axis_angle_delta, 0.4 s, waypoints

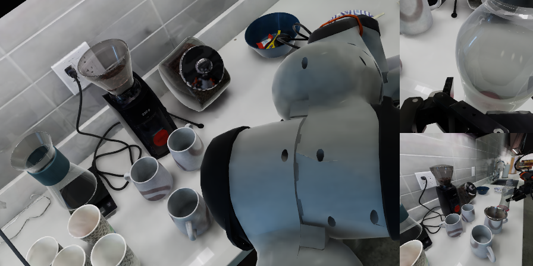R 614 164 96, 22 80 -56, 96 -27 -1, 87. Camera -1 -1 846, 54 39 -75, 23 -92 -31

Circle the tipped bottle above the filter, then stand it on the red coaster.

rotation: 0.30 -0.79 0.53 0.2; gripper: 4.3
